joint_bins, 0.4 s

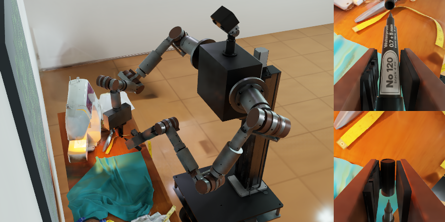R joints -39 88 68 -77 25 122 106, 601 -132 103, -1 3 -100, -92 -39 0, 13. L joints -116 -93 143 -107 -17 76 -7, 560 -29 104, 27 -66 -70, -93 -37 0, 18. Torso joints 503. Base. Camera 934 1397 1297, -30 -77 -56, -93 36 0

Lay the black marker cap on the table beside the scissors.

124 127 127 124 129 128 131 0 129 135 125 128 120 123 137 0 128 128 128 128
